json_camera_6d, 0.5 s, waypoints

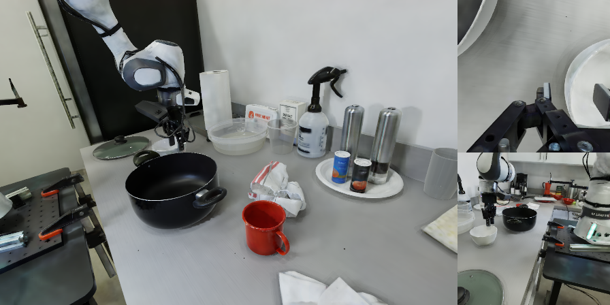R -190 -24 827, -5 84 53, -73 -40 56, 50. Camera 409, -9 -90 -44
{"arm": {"position": [-0.190, -0.024, 0.827], "rotation": [-0.680, 0.362, -0.637, -0.731, -0.397, 0.555], "gripper": 0.050}}

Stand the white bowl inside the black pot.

{"arm": {"position": [-0.187, -0.007, 0.843], "rotation": [-0.674, 0.375, -0.637, -0.738, -0.393, 0.549], "gripper": 0.010}}
